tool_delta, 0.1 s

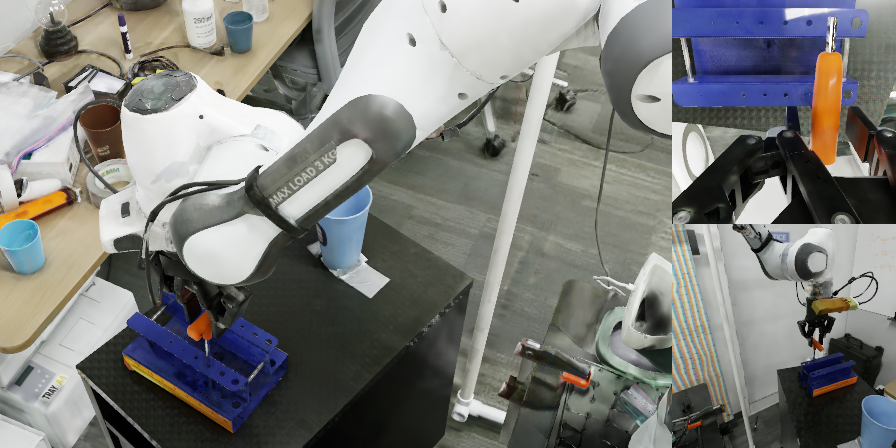R -156 818 611, 1 100 0, 83 -1 -56, 40. Camera 985, 0 73 69, 100 0 0

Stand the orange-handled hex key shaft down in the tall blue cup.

R501501501501499500461
